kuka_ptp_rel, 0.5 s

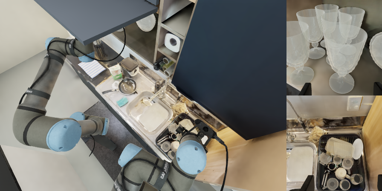R joints -73 -53 -110 -78 83 16, 373 -321 639, 51 1 -86, -1 -100 -1, 88. L joints -54 -70 -102 -36 84 3, 521 434 795, 79 42 -44, 47 -88 1, 88. Camera 114 -256 1300, 33 33 -88, 71 -70 0

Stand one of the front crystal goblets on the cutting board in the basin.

L: PTP_REL {A1 -0.99, A2 -2.64, A3 1.85, A4 0.37, A5 0.75, A6 -0.07}
